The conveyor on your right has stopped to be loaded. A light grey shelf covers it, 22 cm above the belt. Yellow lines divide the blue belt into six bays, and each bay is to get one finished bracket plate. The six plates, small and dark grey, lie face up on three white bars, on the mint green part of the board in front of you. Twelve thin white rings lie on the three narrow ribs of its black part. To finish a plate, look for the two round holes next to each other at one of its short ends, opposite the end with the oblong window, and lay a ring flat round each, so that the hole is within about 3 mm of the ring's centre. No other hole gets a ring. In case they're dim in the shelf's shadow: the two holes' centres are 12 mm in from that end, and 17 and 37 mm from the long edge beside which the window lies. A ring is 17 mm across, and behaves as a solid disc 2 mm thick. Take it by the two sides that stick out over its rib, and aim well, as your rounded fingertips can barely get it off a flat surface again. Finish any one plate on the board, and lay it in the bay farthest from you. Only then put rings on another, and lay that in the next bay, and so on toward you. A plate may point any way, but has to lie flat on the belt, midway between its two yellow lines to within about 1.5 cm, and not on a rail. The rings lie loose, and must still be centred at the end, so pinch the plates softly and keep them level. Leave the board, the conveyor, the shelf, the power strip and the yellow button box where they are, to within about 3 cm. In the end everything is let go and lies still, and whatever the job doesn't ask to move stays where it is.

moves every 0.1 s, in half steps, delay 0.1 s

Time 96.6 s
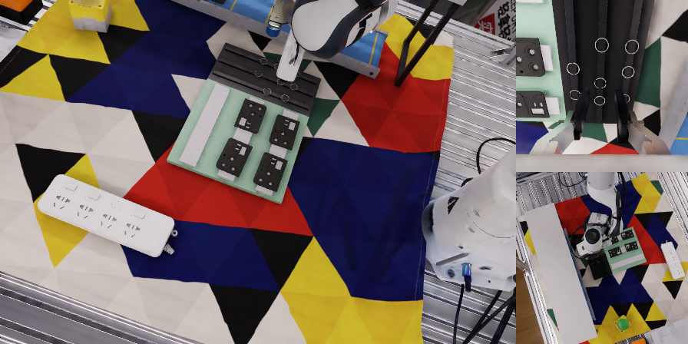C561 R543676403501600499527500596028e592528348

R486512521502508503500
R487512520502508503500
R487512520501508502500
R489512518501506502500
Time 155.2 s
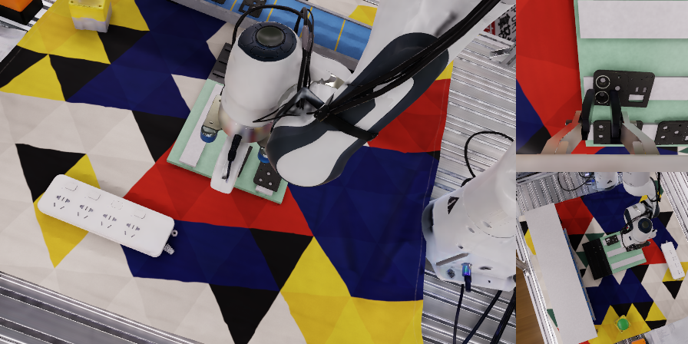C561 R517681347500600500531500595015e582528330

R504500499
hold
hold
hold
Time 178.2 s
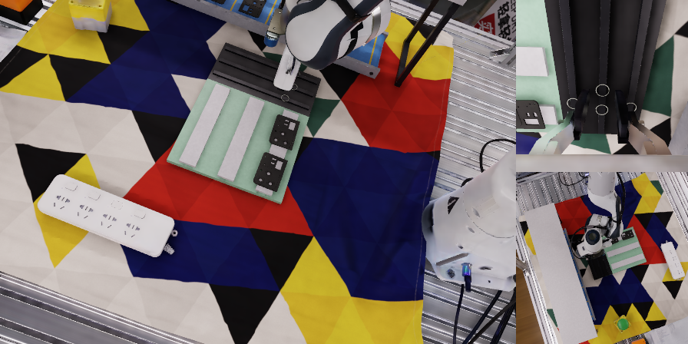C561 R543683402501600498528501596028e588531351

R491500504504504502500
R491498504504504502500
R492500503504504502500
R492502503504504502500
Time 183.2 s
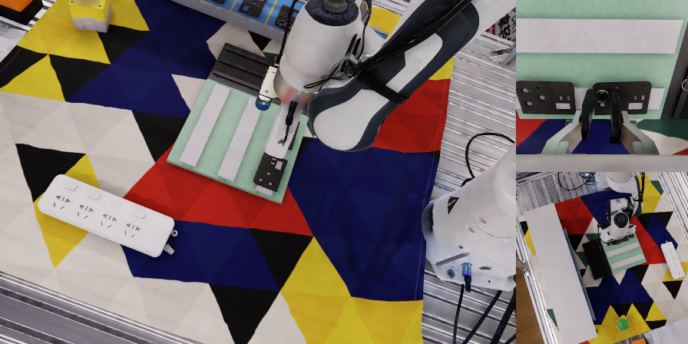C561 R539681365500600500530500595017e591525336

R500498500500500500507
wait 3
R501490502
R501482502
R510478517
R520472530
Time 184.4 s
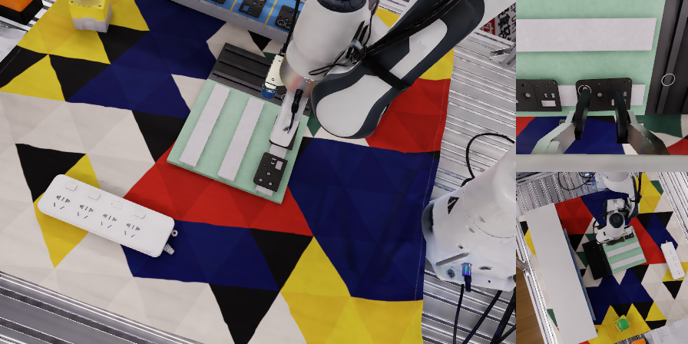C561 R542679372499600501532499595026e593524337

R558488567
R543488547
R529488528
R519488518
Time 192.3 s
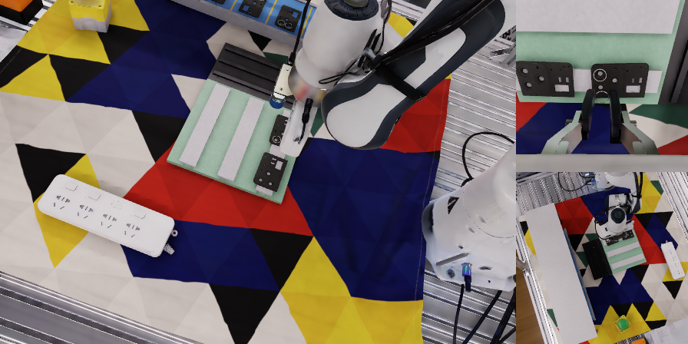C561 R544678364499600499529501596015e596522334

R493522498
R493522498
R493520498
R494514499
R493508500
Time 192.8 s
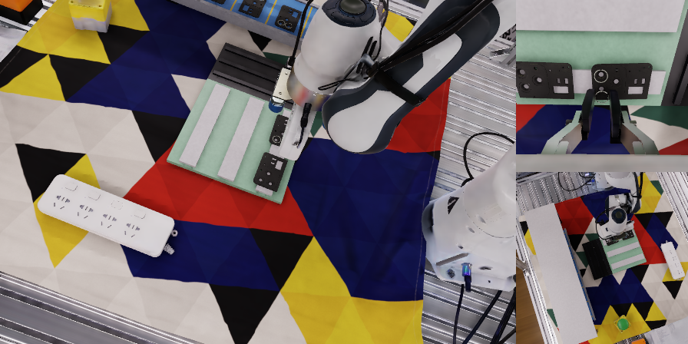C561 R544680364500600500530500595015e594523335

R492502503
R494496505
R497494502
R501494502
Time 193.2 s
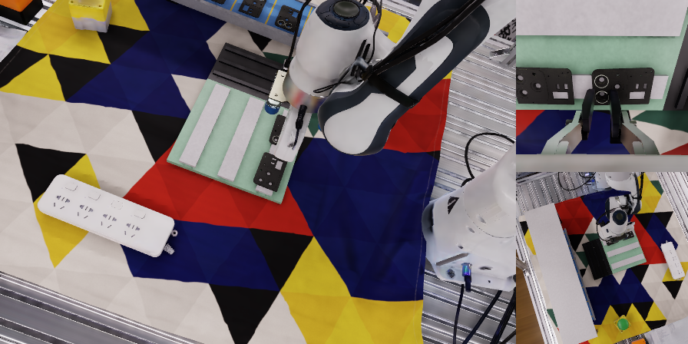C561 R543681364500600500530500595015e592524336

R504496499
R504496499
R506496498
R506496498
R506496498
R504496499
R504496499
R504496499
R503496500
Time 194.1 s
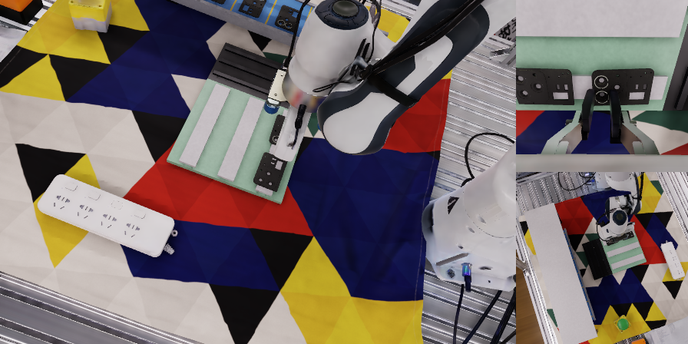C561 R543681364501600500530500595015e593524336

R503496500
R503496500
R503496500
R503496500
R503496500
R501496502
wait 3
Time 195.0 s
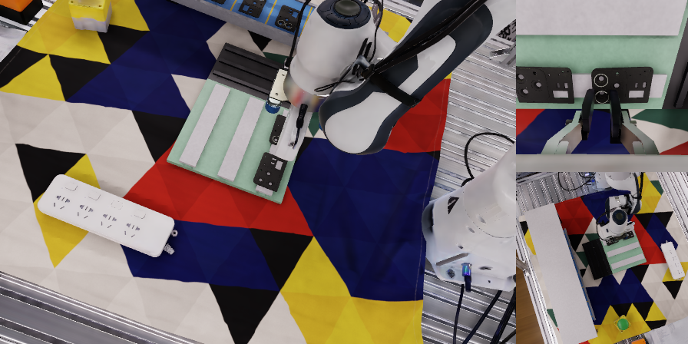C561 R543681364500600500530500595015e593524335

hold
R500502500500500500514
R500502500500500500512
R500500500500500500508
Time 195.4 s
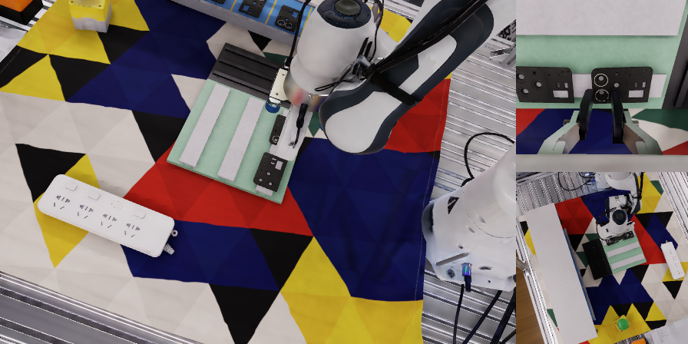C561 R543681364500600500530500595023e593524335

hold
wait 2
R500492500
R500484500
R500480503502494499539
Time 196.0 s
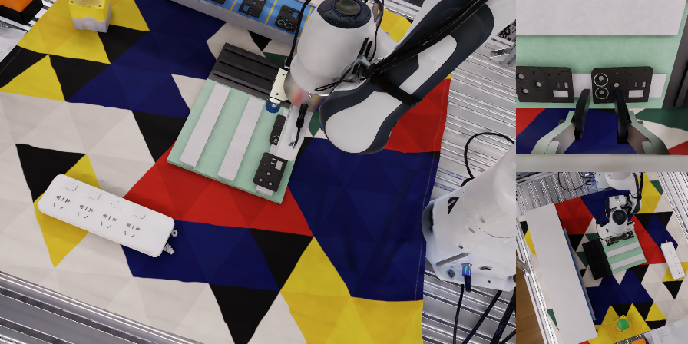C561 R543681364500600500530500595027e594524335

R500480503504490495539
R500484503509478488525
R497488502511466482507
R492490503517450472500
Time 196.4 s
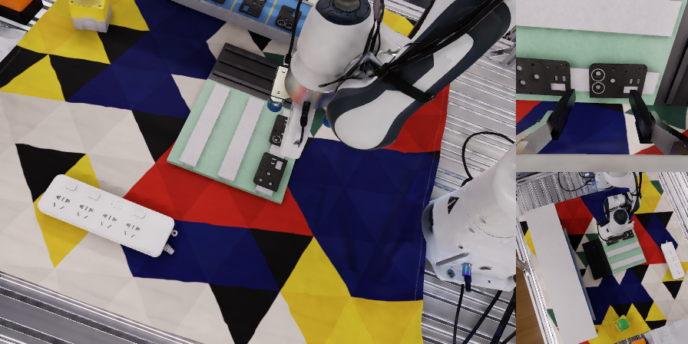C561 R545678365504600502522497597065e596523334

R488492507519438466500
R486492511523426460500
R482494513525418456500
R482498513525414453500
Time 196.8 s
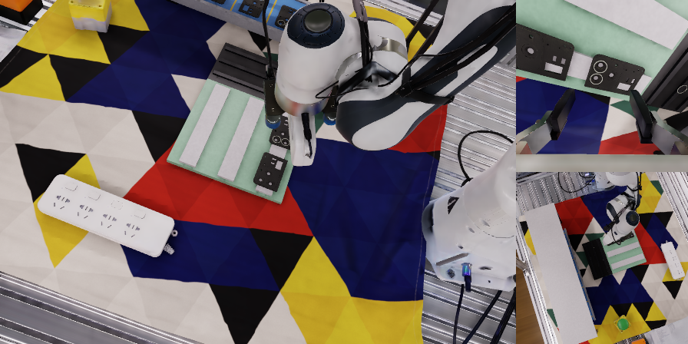C561 R546676366519597516488486598065e596522332

R481504512525412451500
R481512512524410449500
R482518509523408448500
R479524506522410446500
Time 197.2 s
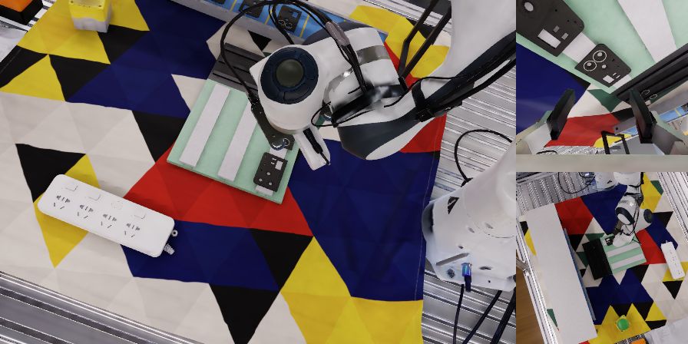C561 R546673369528587542444479580065e594523329

R480526503520414447500
R480526500517424452500
R482526499516434458500
R484526499510450467500
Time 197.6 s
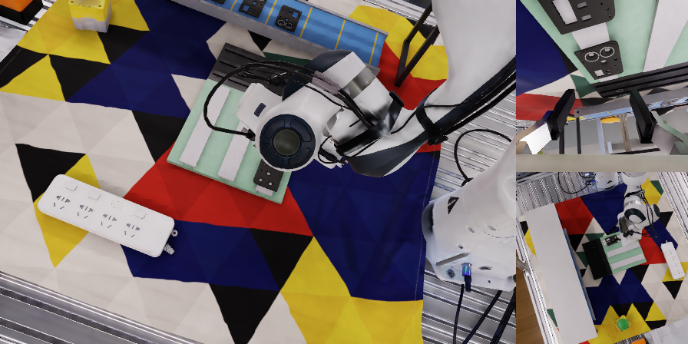C561 R545672371524573563413488548065e589524326

R486526498507462472500
R489526496502474479500
R491524494501480482500
R491524492499486486500
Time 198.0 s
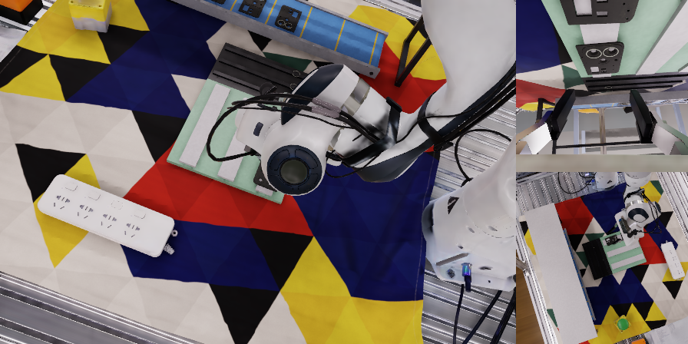C561 R544672372520568571405495531065e587525325

R492524489499490488500
R493526488497494490500
R493526488497494492500
R493526488497494492500
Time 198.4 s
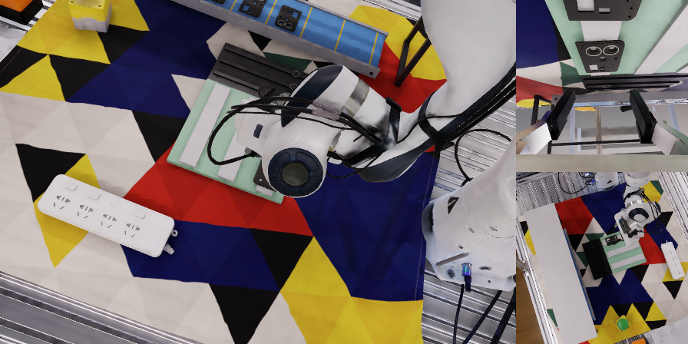C561 R544672372519567572404496529065e586526325

R493526488497496492500
R494522492498498494500
R495516496
R496508498
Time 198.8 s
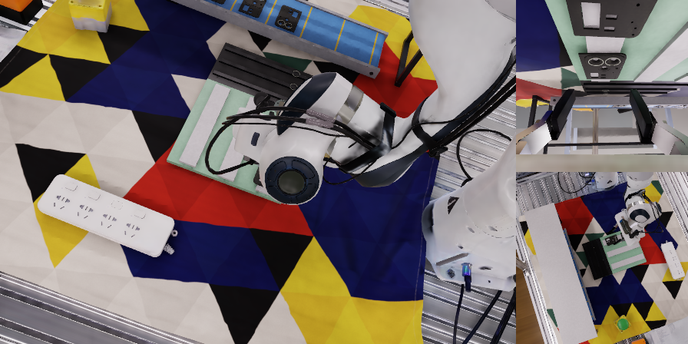C561 R543675371519566572403500526065e583527325

hold
R502496499
R505494496
R505494496
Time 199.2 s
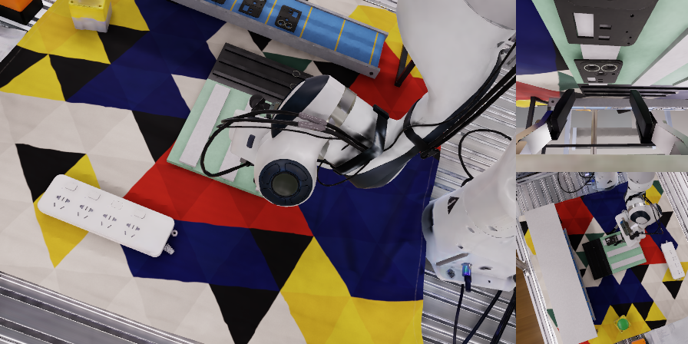C561 R543676371520566572403500526065e581528325

R505494496
R505494496
R505494496
R504492499
R504492499
R504492499
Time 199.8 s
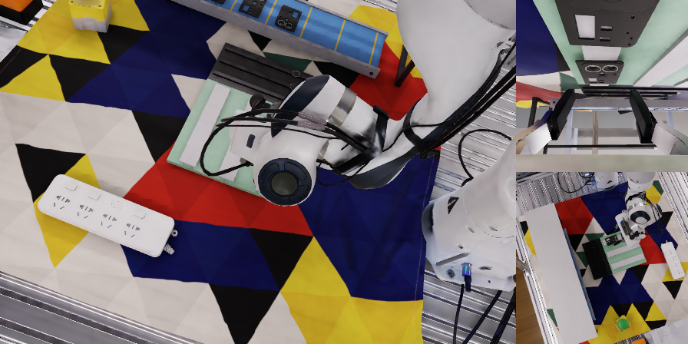C561 R543676371520566572404500527065e581528325

R504494499
R504494499
R504496499
R504498499
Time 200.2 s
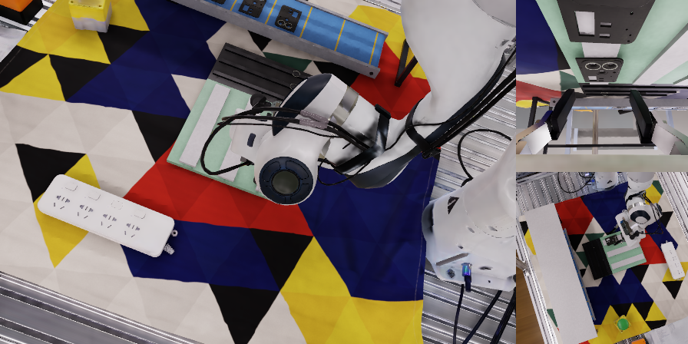C561 R543675371520567572404500527065e582528325

hold
R502510506
R503518510
R501530512
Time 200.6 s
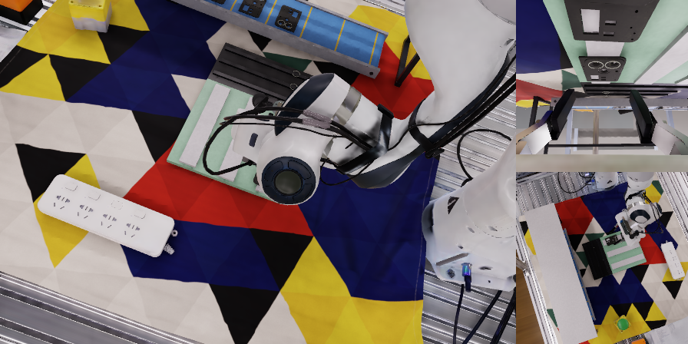C561 R543675371520567572404500527065e583527325

R501542514
R500544513
R497548512
R492542513
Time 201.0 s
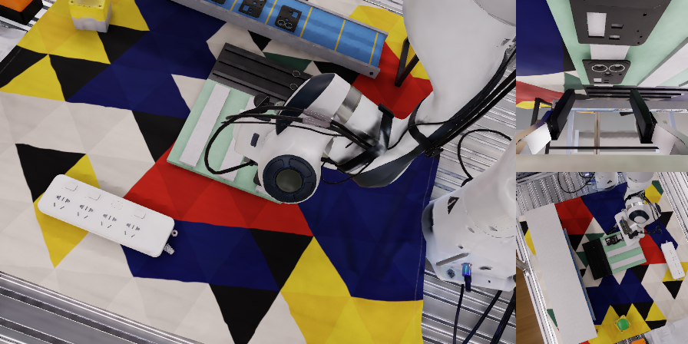C561 R545676371521568571404501527065e582528325

R488536514
R485530516
R484528515504498505500
R484528515504498505500
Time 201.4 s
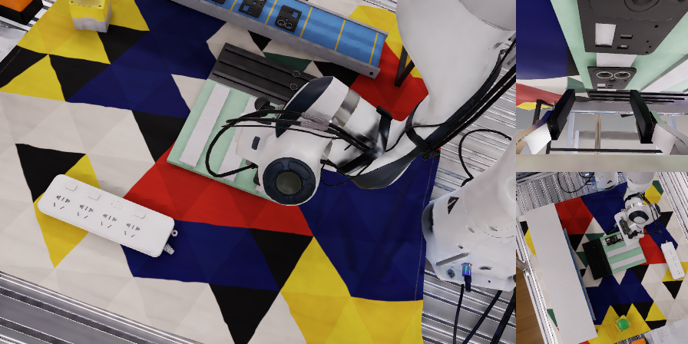C561 R546678370522568570404502527065e580529325

R488528514
R494528512
R499522506
R501512502
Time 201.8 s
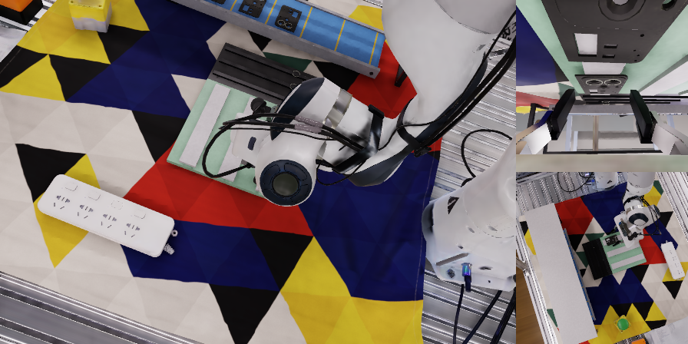C561 R544681372520567571404500527065e577531326

hold
R500496497
R500494497
R503494498
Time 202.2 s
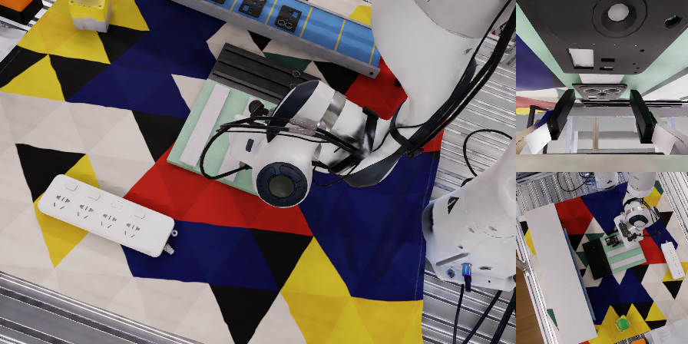C561 R543683373520567571404500527066e575532326

R503494498
R503494498
R503494498
R503494498
R503494498
R503494498
R503494498
R503494498
R503494498
R502496499500500500495
R500496497500500500495
R499498498500500500494
R499500498500500500494
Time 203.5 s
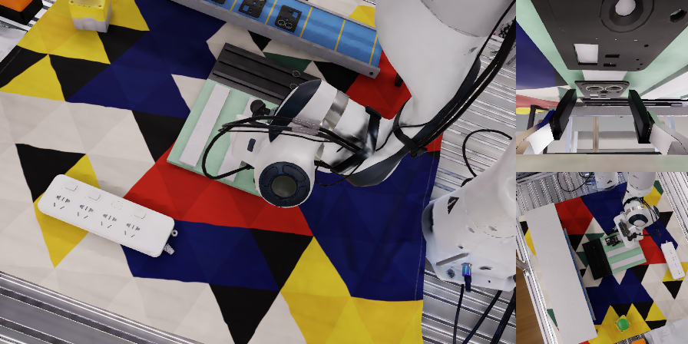C561 R544682372520567571404500527061e576532326

R499500498500500500494
R500502500500500500494
R500502500500500500494
R500502500500500500494
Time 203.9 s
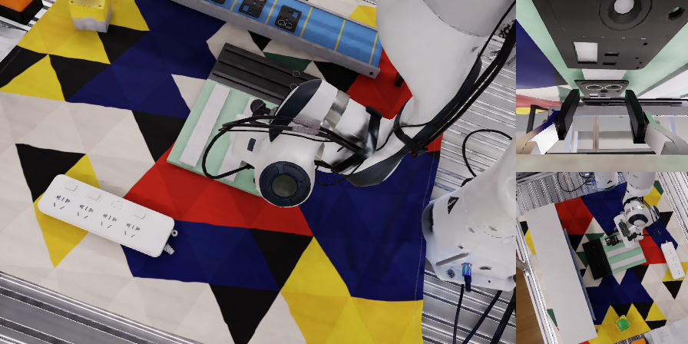C561 R544682372520567571404500527053e576531326

R500502500500500500494
R500502500500500500494
R500502500500500500495
R500502500500500500495
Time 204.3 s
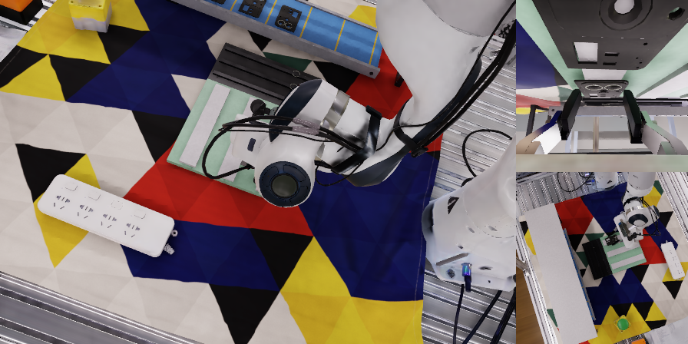C561 R544682372520567571404500527049e576531326

R500502500500500500507
hold
hold
hold
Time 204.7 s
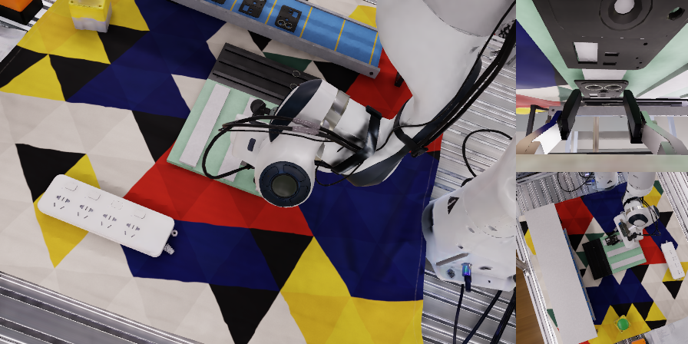C561 R544682372520567571404500527049e577531326

R500496500
R500490500
R501470504
R503452508
R512440536
R524434562
R541440604
R553450633
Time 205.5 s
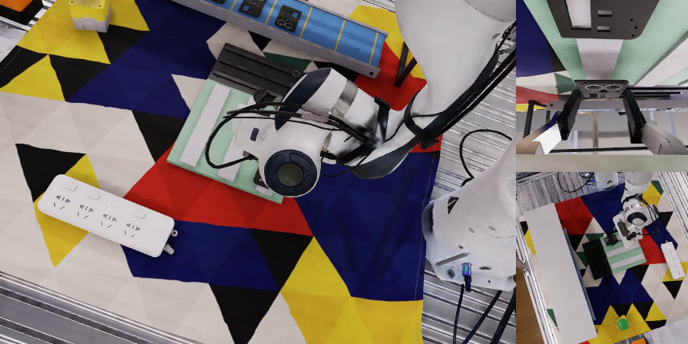C561 R544676376519567572404498527049e582528327

R562464651499504496500
R563476656496506495500
R559480658496506495500
R551482660498504497500
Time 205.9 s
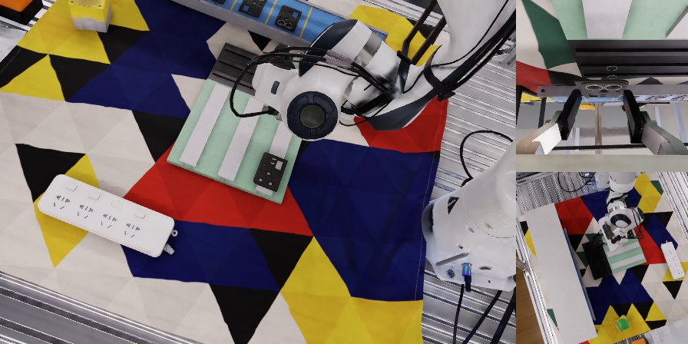C561 R553671397521567572404498529049e588526334

R544484665
R542490669
R540502663
R537514655500500493500
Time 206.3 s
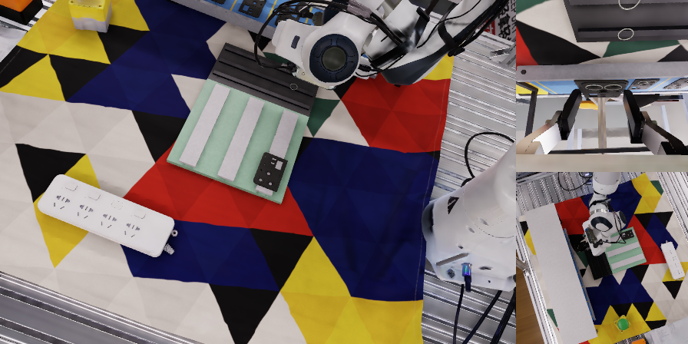C561 R562668419521567571405497531049e592526341

R529528634498500491500
R520536616498498491500
R509544588500496493500
R503546568501496492500
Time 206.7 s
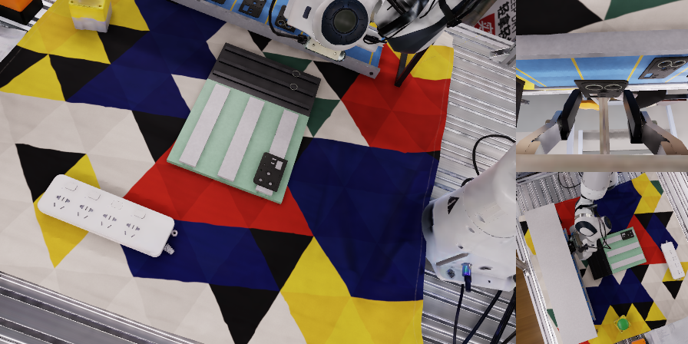C561 R567669436522568570405497532049e590529348

R501544547501498494500
R497540535
R495534529
R495528526
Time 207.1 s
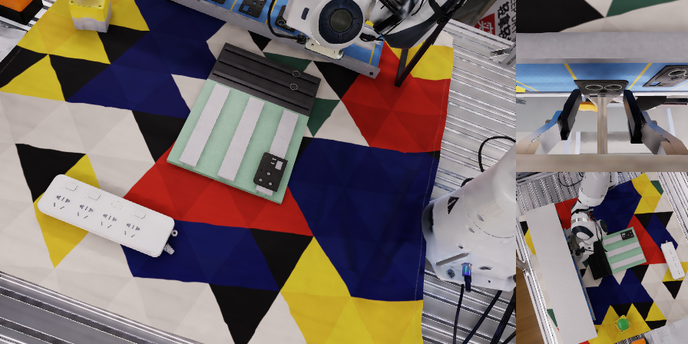C561 R569674440523568570405500531049e585533352

R494520525
R494516525
R494512525
R494510525
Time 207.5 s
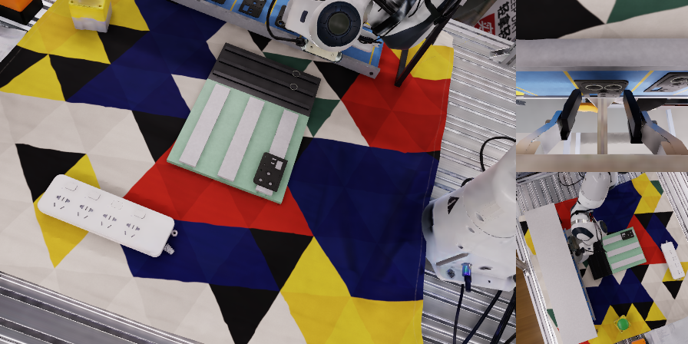C561 R569675440523568570405500531049e584535353

R494510525
R492510523
R496512521
R496510515
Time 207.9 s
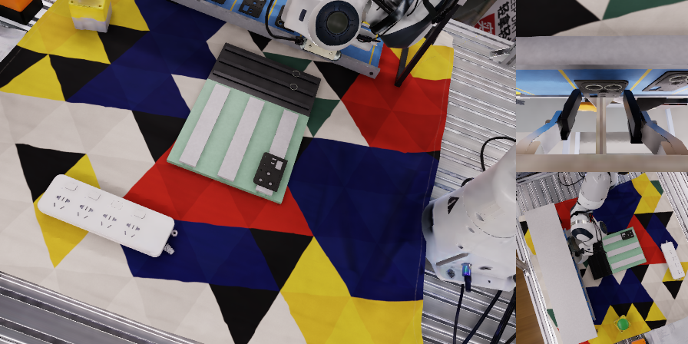C561 R568676441523568570405500531049e583535353

R499508508
R501502504
hold
R503494498
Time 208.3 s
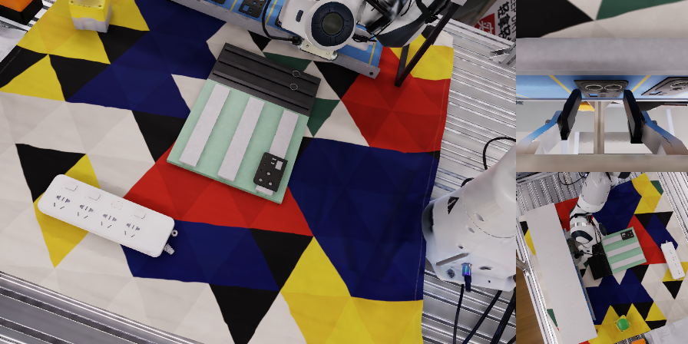C561 R567678443523567570405500531049e581537355

R502494496
R502494496
R502494496
R502492496
R502492496
R502492496
R502494496
R502494496500500500522
R502494496500500500522
R502494496500500500513
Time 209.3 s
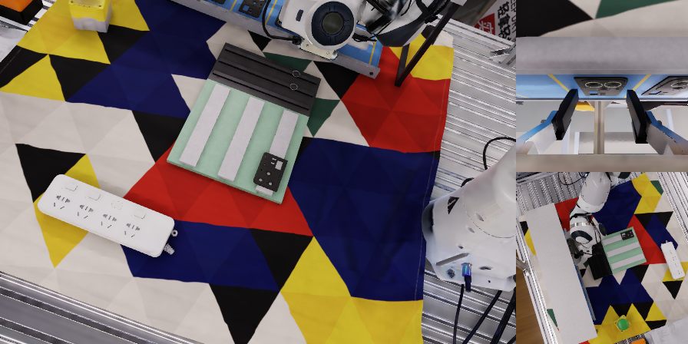C561 R568677443523567570405500531063e581537355

R502496496
R502498496
hold
hold
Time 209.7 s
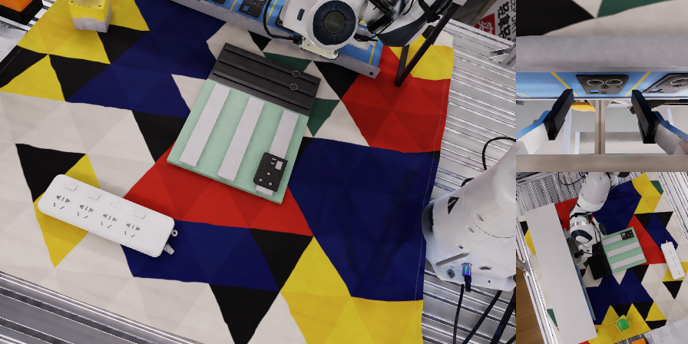C561 R568677443523567570405500531070e582537354

R499488498
R497476500
R493456480502498499495
R488440464500498497495
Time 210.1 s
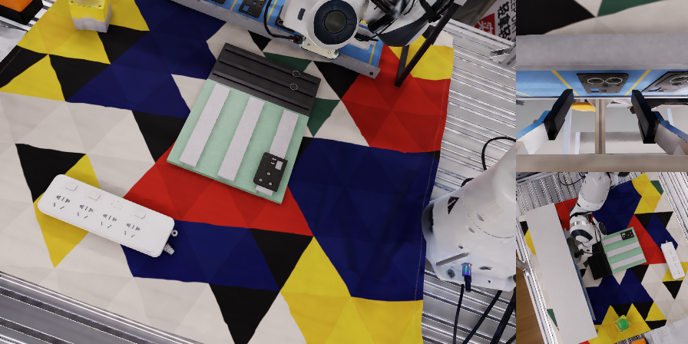C561 R568676443522567570405499531069e583535353

R482444436500500497494
R480452414500502497494
R482470410497510500494
R486486415495520504494
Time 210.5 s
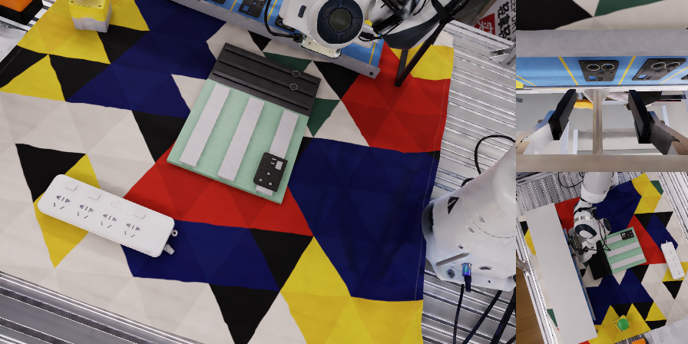C561 R564669435520567571405498530061e588530348

R489496426488538514494
R491498434484552522494
R490500440480568533494
R488500441476578538494
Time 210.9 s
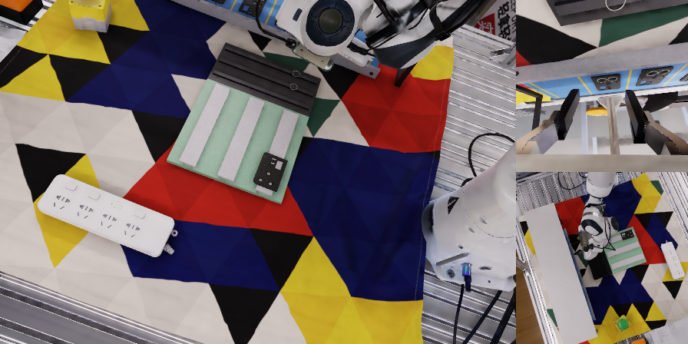C561 R563668424527573563412491547053e591527344

R488502441474584545494
R487502442473586548494
R488504444472586549494
R491504444470588550494
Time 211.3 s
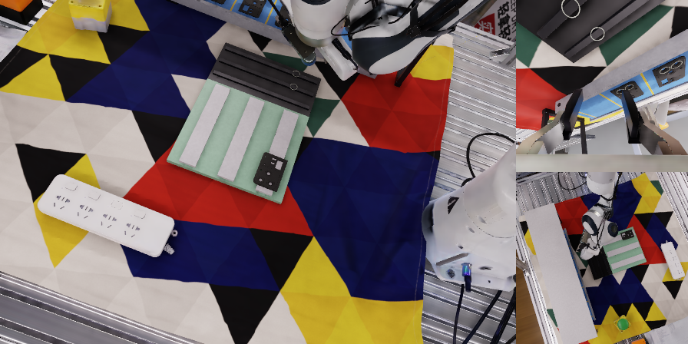C561 R561669415531586541443482580044e594525342

R489506443471588552494
R487506442471588552494
R485508441473582548494
R485510441475576544494
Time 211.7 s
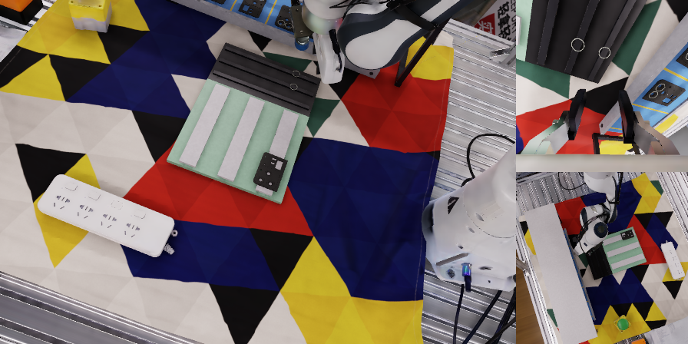C561 R559670407520597516490486598036e599524342

R487518447481562537494
R489526453485552529494
R493532475488534521500
R496534495492524513500
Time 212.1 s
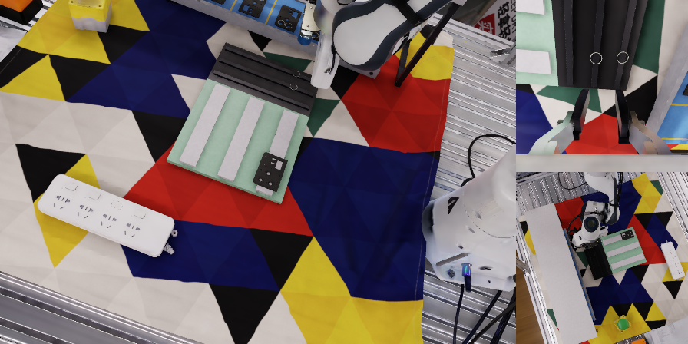C561 R558673400505600503523496597028e601523342

R497532510496512508500
R496532518496508505500
R494530515497504502500
R491528512
